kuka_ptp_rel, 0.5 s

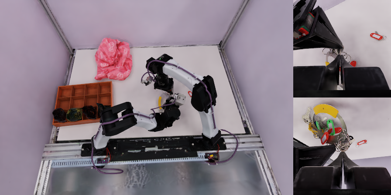R joints 39 122 110 -88 5 -30, 287 -112 117, -6 -16 -98, 94 -34 0, 3. L joints -75 115 58 42 -57 3, 258 -110 103, 94 -30 -15, -33 -91 -26, 2. Camera -177 47 947, 47 -2 -89, -5 -100 0

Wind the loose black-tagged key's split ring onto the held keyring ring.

R: PTP_REL {A1 -0.03, A2 0.43, A3 0.69, A4 -0.26, A5 0.00, A6 -0.03}
R: GRIP(0.0)
L: PTP_REL {A1 0.88, A2 -1.50, A3 -1.70, A4 0.11, A5 1.92, A6 -7.50}
L: GRIP(0.0)
